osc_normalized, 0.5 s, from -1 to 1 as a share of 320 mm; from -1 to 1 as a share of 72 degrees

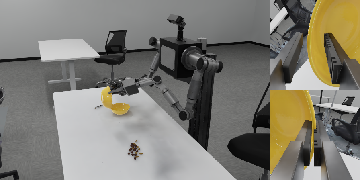R 552 0 216, 87 50 -3, 50 -86 10, 3. L 539 115 259, 91 -28 -29, -40 -65 -64, 22. Camera 940 1680 869, -32 -88 -34, -94 34 0

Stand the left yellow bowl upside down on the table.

[0.000, 0.000, 0.000, 0.000, 0.000, 0.000, 1.00, 0.001, -0.002, 0.006, -0.002, -0.004, -0.002, 0.31]
